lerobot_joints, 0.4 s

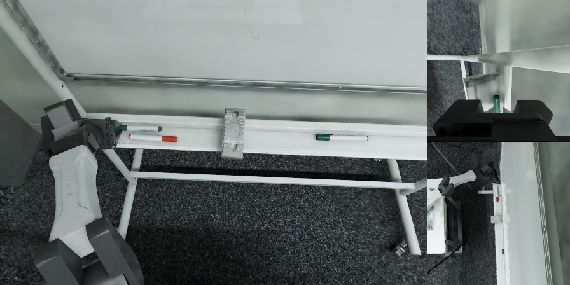R joints 27 160 137 -27 13 -67, 617 228 36, 66 9 -74, 75 -5 66, 20. Camera 240 -28 695, 45 -1 -89, 0 -100 1
{"j1.pos": 27.1, "j2.pos": 160.0, "j3.pos": 137.0, "j4.pos": -26.8, "j5.pos": 13.1, "j6.pos": -66.6, "grip.pos": 27}

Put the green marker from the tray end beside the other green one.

{"j1.pos": 27.1, "j2.pos": 160.9, "j3.pos": 136.3, "j4.pos": -26.2, "j5.pos": 12.8, "j6.pos": -67.0, "grip.pos": 27}
